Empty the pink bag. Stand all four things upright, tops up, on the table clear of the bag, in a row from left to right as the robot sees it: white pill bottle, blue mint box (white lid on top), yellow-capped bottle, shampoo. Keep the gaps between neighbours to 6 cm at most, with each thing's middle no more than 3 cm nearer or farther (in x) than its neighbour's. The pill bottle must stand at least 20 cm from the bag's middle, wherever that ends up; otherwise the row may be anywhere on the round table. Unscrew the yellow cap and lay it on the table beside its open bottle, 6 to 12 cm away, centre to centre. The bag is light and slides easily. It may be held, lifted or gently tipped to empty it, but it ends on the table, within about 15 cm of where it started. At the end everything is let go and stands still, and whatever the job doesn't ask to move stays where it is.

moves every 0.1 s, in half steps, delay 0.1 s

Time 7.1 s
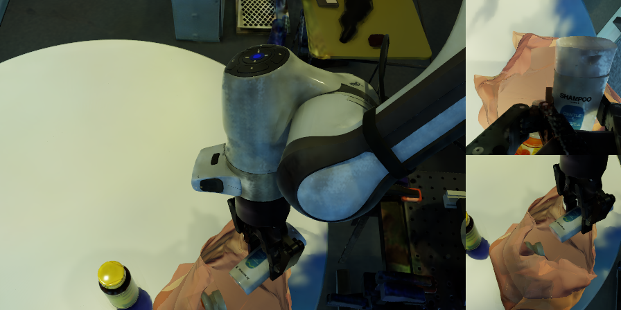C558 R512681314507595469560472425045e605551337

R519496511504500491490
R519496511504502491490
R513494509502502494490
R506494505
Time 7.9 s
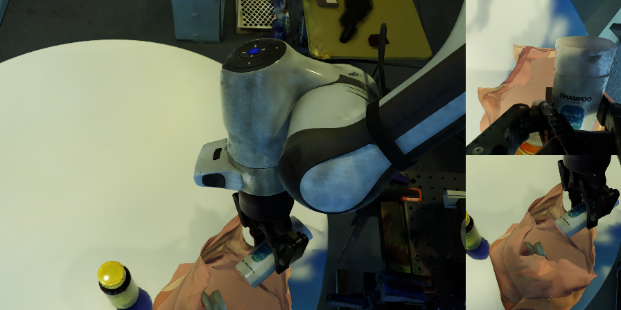C558 R514680316510595471558470424045e606550338

R501502496
hold
hold
hold
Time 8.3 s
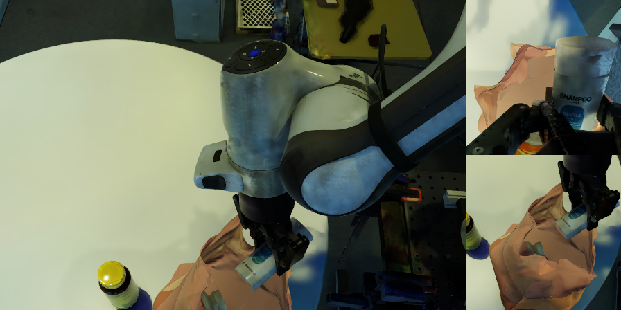C558 R514680315510595471558470424045e606550338

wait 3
R491478516510494497490
R482452531516488495490
R471426550526480492490
R460408562530478492490
R452418572534478490490
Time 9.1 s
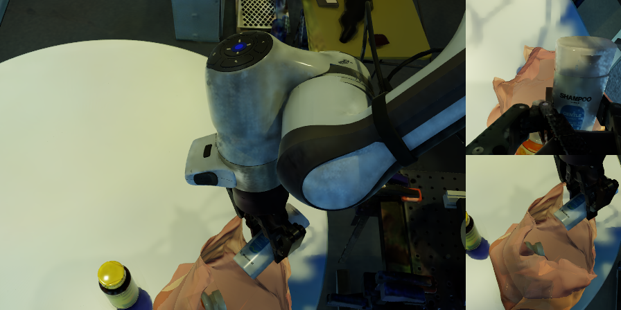C558 R512673321515597483564477427045e606550338

R449436579534478490490
R456460567527482490490
R452484572528480488490
R448500578529478487490
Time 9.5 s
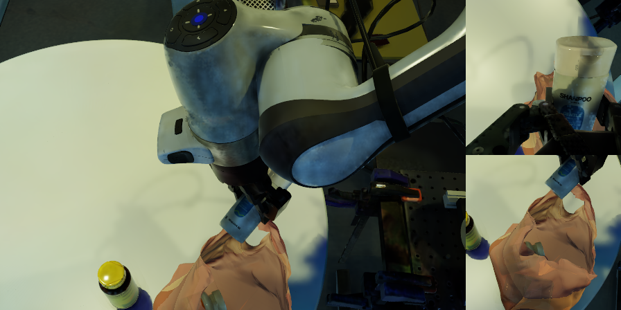C558 R507663332519598499570486430045e604551337

R448508574529480487490
R443514577528478486490
R441518581528476486490
R443518577527476487490
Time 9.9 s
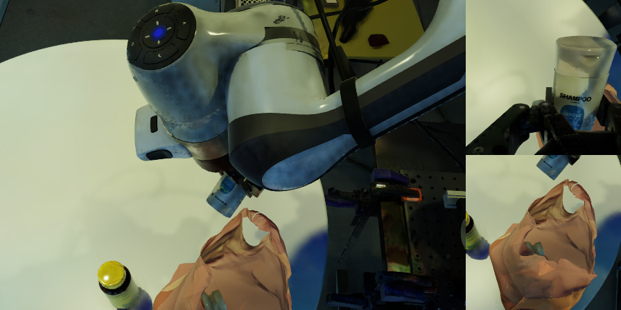C558 R501663343522596517576494436045e597553335

R441522581527476487490
R440524582528476486490
R442524579526476484490
R443528582526476484490
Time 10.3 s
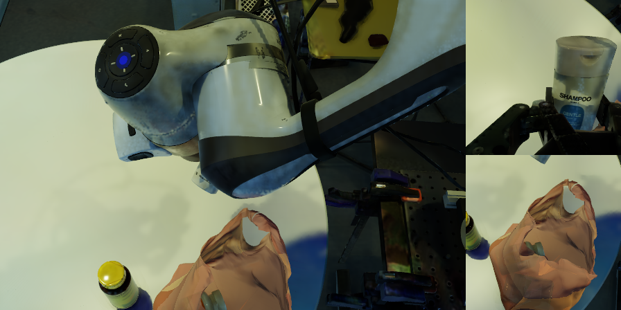C558 R494665355523592533582499443045e589557332

R441530584528476486490
R443530582528476486490
R440532582528476486490
R437534583525476486490
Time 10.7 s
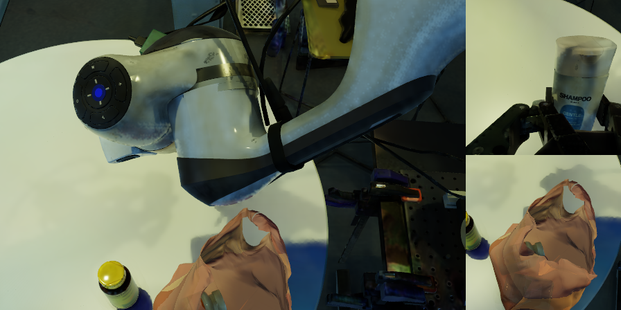C558 R487667367524584549588503452045e581561329

R437536580525476486490
R435538582525476486490
R433540585527474487490
R435540582524476488490
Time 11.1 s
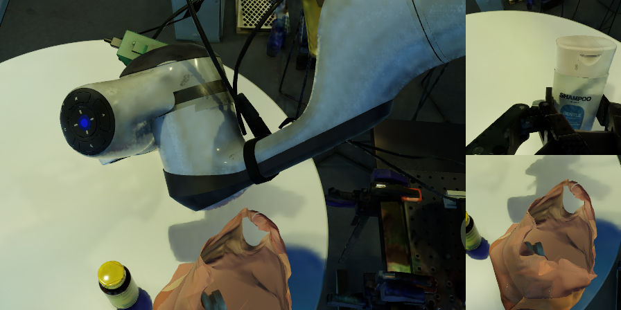C558 R481669379522574563592505461045e574567327

R435542582524476488490
R434542583525474486490
R435542582525474486490
R435546582525476486490
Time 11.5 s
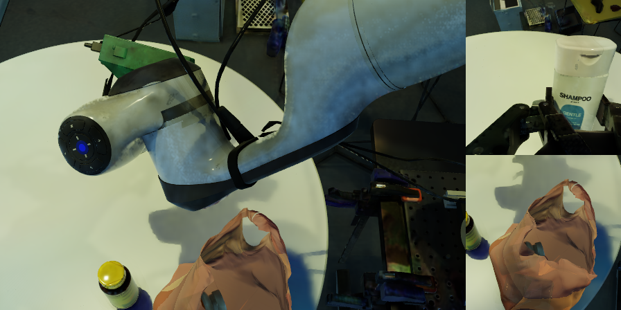C558 R473672391518563575596506472045e567574326

R436548584525476486490
R437548583525476486490
R436552584525476486490
R436554584525476486490
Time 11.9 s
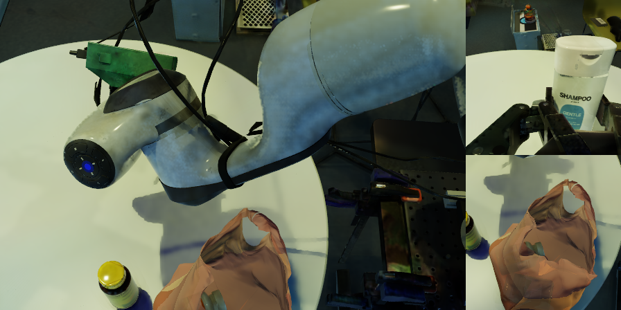C558 R466675403512551585598505482045e560582326

R436556584523476485490
R437562583522478487490
R441568581522480487490
R445568576521480488490
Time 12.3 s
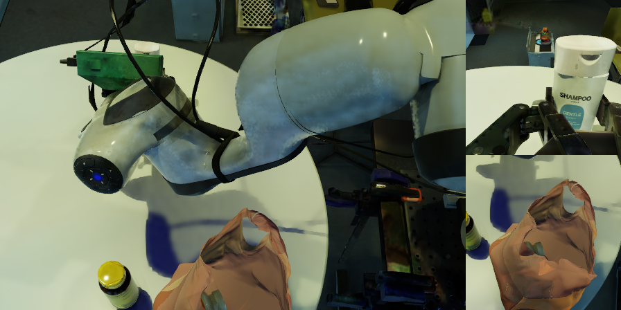C558 R459679414506539592600502493045e554591326

R457560553514486491490
R464560543510488493490
R468558534506490495490
R471558533506490495490
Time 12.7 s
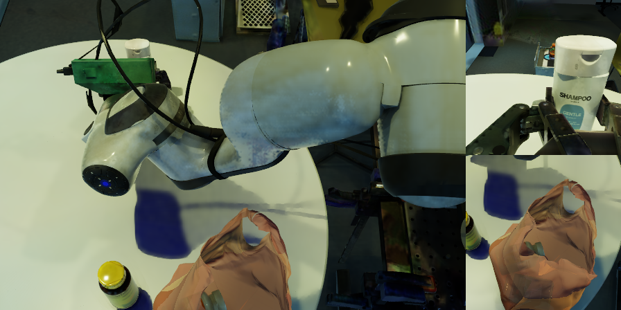C558 R454684421501531595600499499045e550599327

R476558532505492496490
R483552527502494497490
R489552519
R492552514
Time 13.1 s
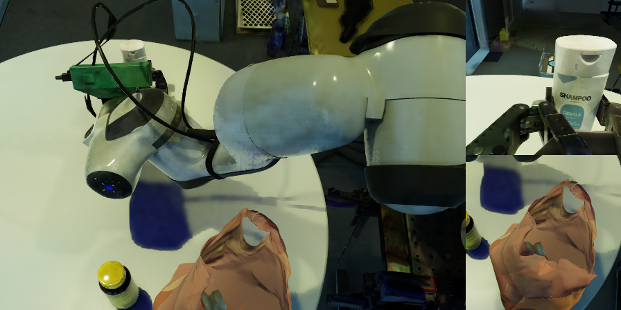C558 R452686424499527596600498501045e548604328

R495554511
R496556509
R497558510
R497558510
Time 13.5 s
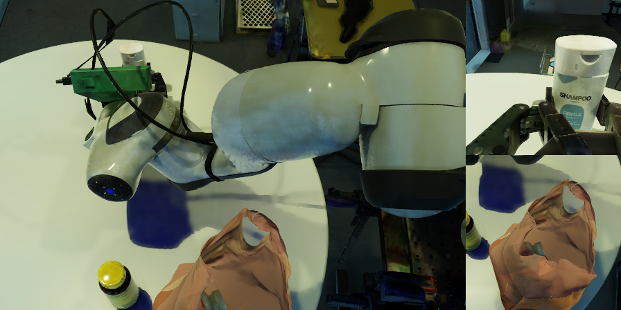C558 R451689424499527596600498502045e547606328

R497552510
R499546509
R500542510495498496490
R501540508495500496490
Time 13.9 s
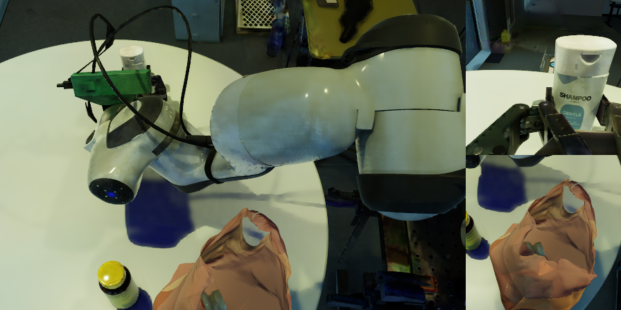C558 R451690424498526596600498502045e547607328

R501540508495500496490
R501540508495500496490
R501538508495500496490
R501530506
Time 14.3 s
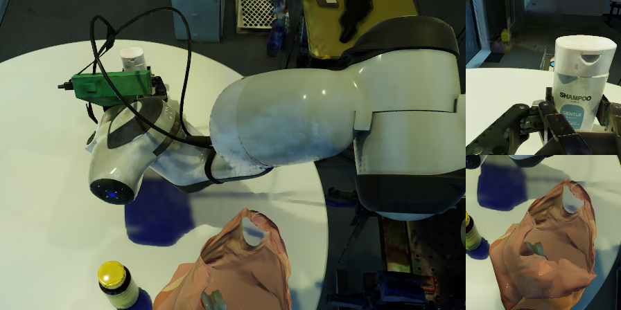C558 R451693425498527596600497502045e546609329

R499516502
R501512496
R504512495
R504510495
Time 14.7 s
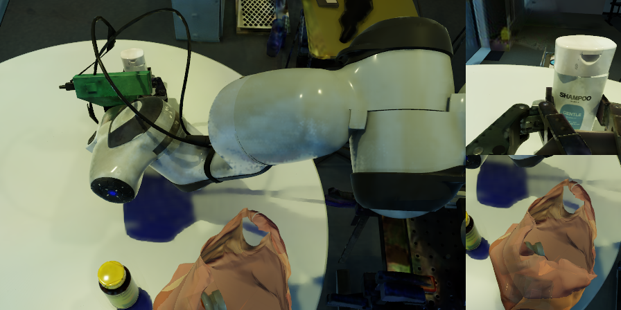C558 R451694426498527596600498502045e546610330

R505510494
R505510494
R505510494
R504510495
R504508495
R504508495
R504508495
R504508495
R504508495
R504508495
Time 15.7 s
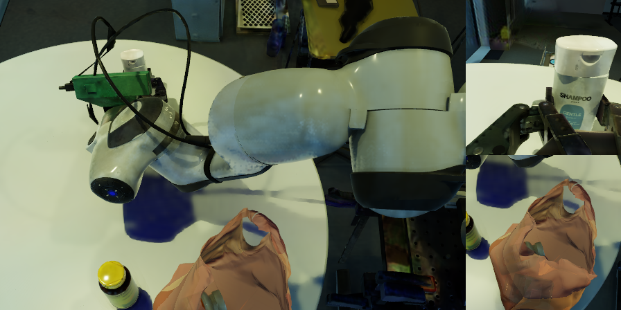C558 R450694426498528596600497502045e546610330

R505508496
R504508495497500500519
R504508495497500500519
R504502474497500500519
R506486455500500500513
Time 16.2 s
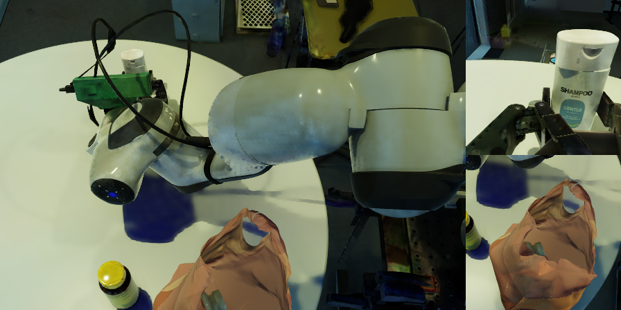C558 R451697424498529596600496503060e546610330

R509464440492506504500
R516446427485512507500
R528434428475518511500
R536428437466522512500
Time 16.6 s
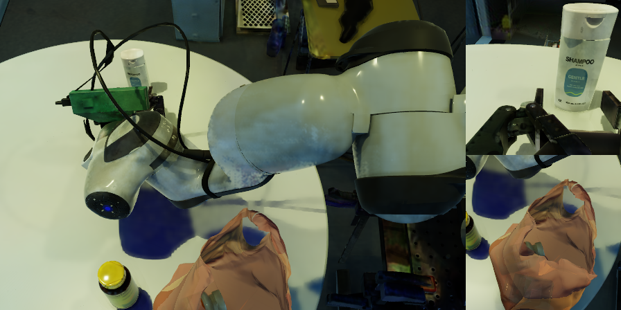C558 R449697414499536593600499501064e547607329

R545428449461524513500
R552434459456526513500
R554442463453526513500
R555448466452526512500
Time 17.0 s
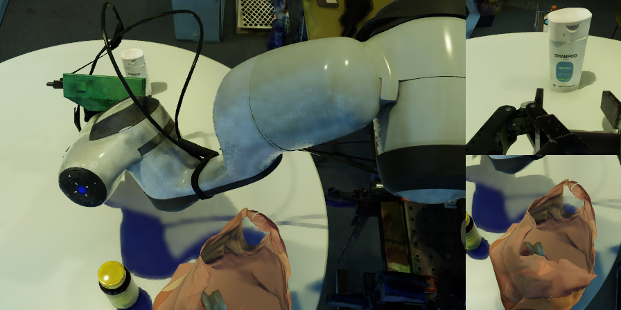C558 R451691406505555583599506490064e551596330

R553450465452524512500
R553452462453524513500
R553454462452524515500
R552456459452524515500
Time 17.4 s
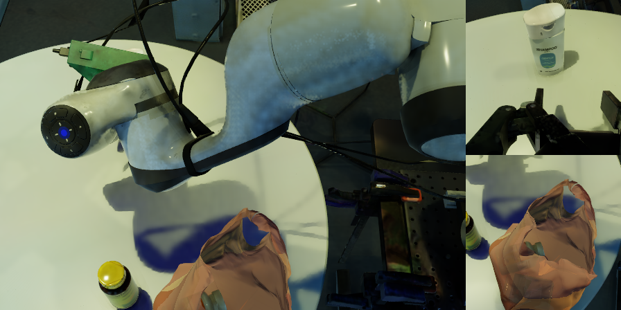C558 R455687400509574566597510476064e556587336

R553456457452524515500
R552458456452524515500
R554458453454524516500
R554458450455524517500
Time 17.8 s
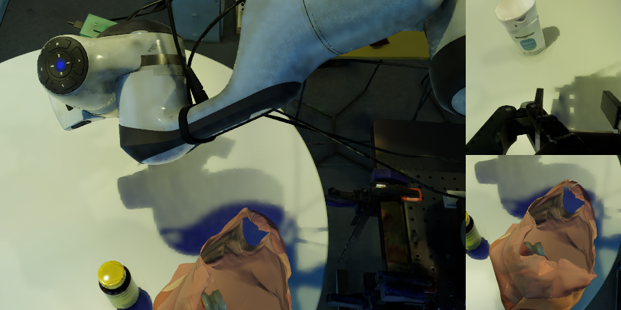C558 R458683392509589545592510462064e561578341

R557458445455524517500
R560460442456526520500
R562460439457526521500
R564460436459528522500
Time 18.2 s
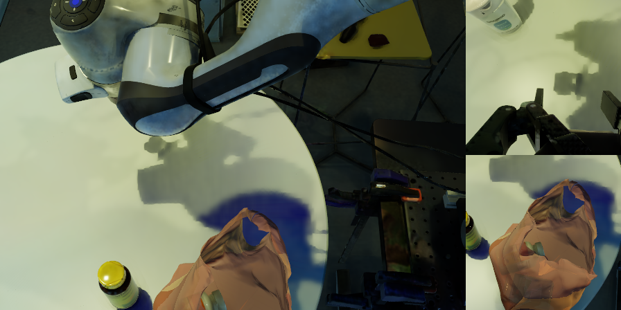C558 R462678383504597522585508449064e569571344

R569460429460530520500
R574460423462532522500
R576460419466532522500
R579462419469534522500
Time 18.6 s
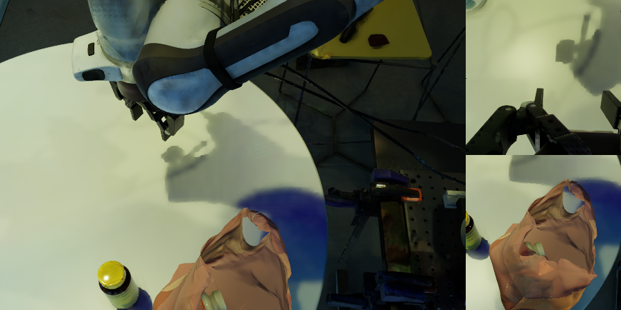C558 R466673371495600502577505437064e578563345

R573468437477530518500
R573470437481530516496
R574472436483532517500
R570474438484532515500
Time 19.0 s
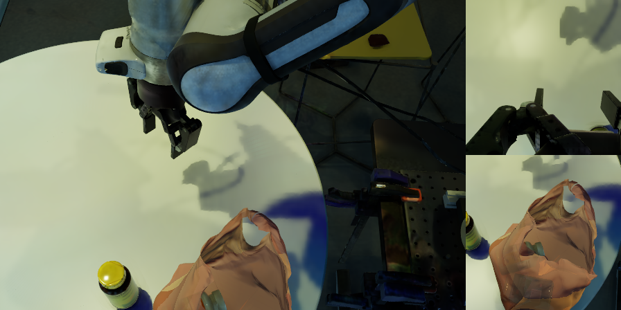C558 R472669360485599491568504427059e589557344

R572476432484532515500
R575476428483532517500
R572478429485532517500
R575480424485532517500
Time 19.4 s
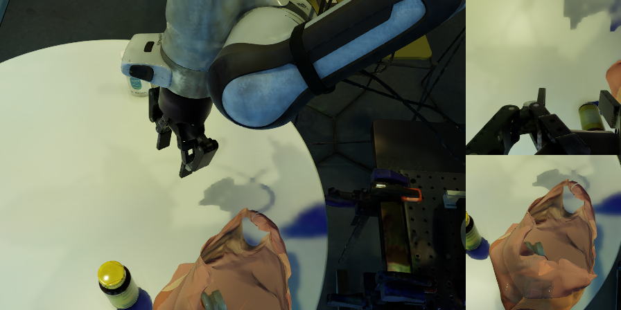C558 R478665349476596486558503418059e599553342

R577484422485532517500
R575486421483530517500
R577494422483530517500
R575502424483528517500
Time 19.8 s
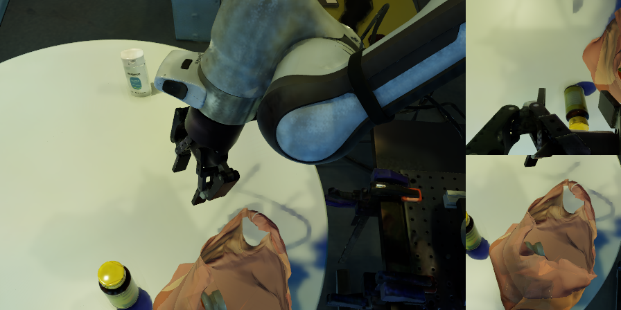C558 R484664336466592482547500411059e609550339

R575508424483528517500
R562506449488520513500
R558516451489518512500
R557524450488518513500
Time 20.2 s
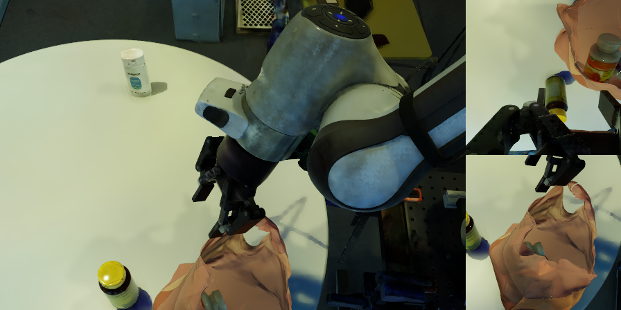C558 R490665325457588480538498408059e615549337

R551526453489514512500
R549532457490510510500
R545534466493508510500
R531526485495506506500
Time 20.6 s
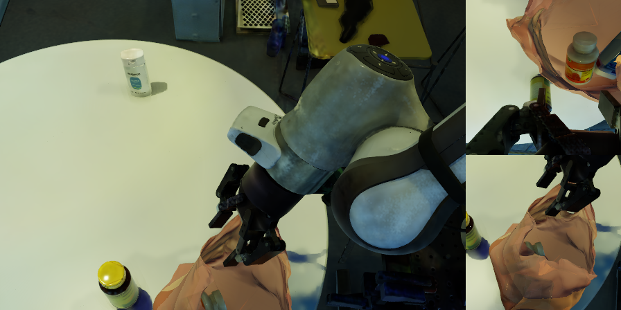C558 R496669315450583477532493406059e616549336

R524530491498504506500
R519530494499502504500
R514526495499502504500
R506522495499502504500
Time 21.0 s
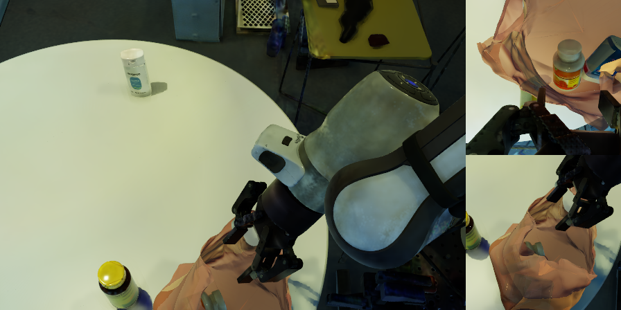C558 R500673311448582475532492405059e614549335

R502520497
R500518500499504504500
R499516502
R499516502
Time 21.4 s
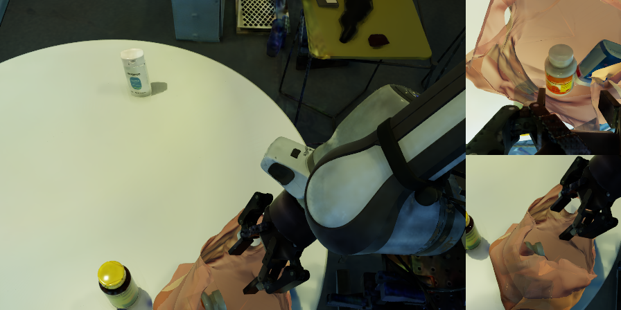C558 R502675309446580474531490405059e611550333

R499514502502502504500
R502514501
R499510504
R499506509
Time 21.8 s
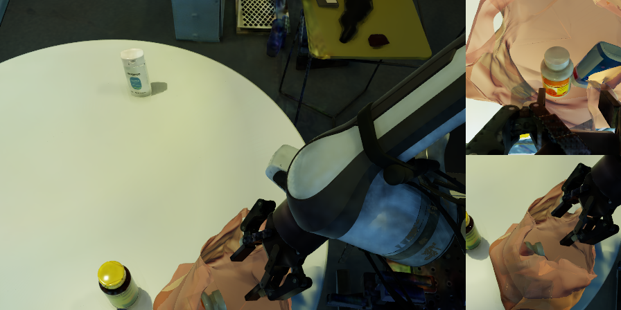C558 R502677307445579474531490405059e609550332

R497504510
R498502513
R499502514
R499500514
